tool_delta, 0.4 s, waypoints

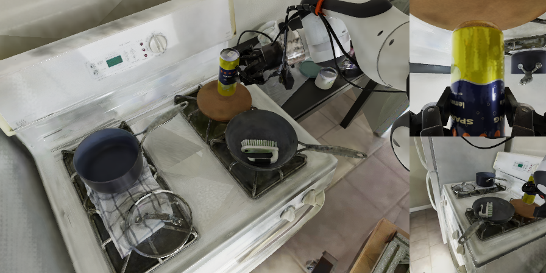R 68 576 631, -92 37 -12, 13 -1 -99, 58. Camera 732, 0 82 57, 100 0 0

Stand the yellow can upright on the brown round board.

R514499506501500500460
